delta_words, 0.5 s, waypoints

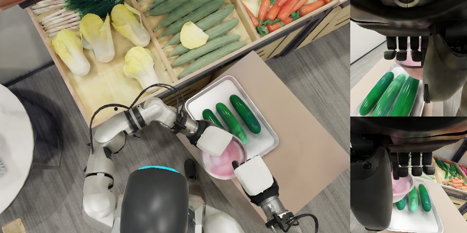R 207 859 -13, -29 96 4, -51 -19 84, 77, tips -60 57 186, -64 151 191, -53 90 120, -71 98 115, -89 105 108. L 105 912 95, 13 99 -10, -81 16 56, 4, tips -26 -89 178, -26 -112 182, -30 -90 129, -51 -94 125, -70 -100 123. Camera 1346, 0 98 20, 100 0 0

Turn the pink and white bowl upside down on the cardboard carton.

R left 1 up 5 away 5 tipaway 1 ccw 1 tipright 1 close 3t500500500i500500500 L right 5 up 7 near 2 tipnear 1 tipright 2 close 4t500500500
